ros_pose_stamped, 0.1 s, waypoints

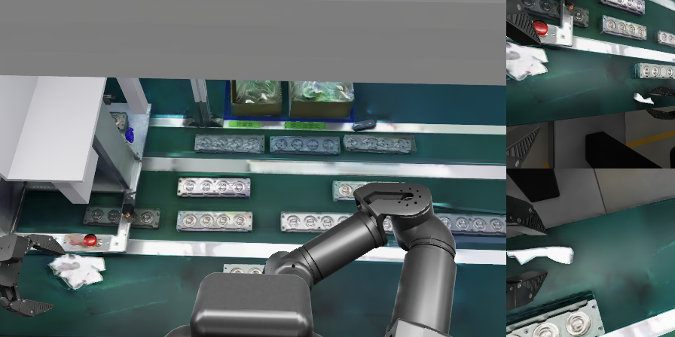R 131 10 31, 5 18 -98, 97 -25 0, 56. L 190 422 169, 0 -50 -87, -100 0 0, 108. Camera -7 -16 1155, 45 2 -90, 4 -100 -1
right_pose: {position: {x: 0.1312, y: 0.0101, z: 0.0307}, orientation: {x: -0.788, y: -0.608, z: -0.074, w: 0.057}}
right_gripper: {position: 0.0557}
left_pose: {position: {x: 0.1901, y: 0.4219, z: 0.1691}, orientation: {x: 0.684, y: -0.683, z: 0.182, w: 0.183}}
left_gripper: {position: 0.1078}

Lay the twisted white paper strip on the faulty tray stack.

right_pose: {position: {x: 0.1300, y: 0.0104, z: 0.0149}, orientation: {x: -0.788, y: -0.609, z: -0.071, w: 0.057}}
right_gripper: {position: 0.0156}
left_pose: {position: {x: 0.1906, y: 0.4225, z: 0.1693}, orientation: {x: 0.683, y: -0.684, z: 0.181, w: 0.183}}
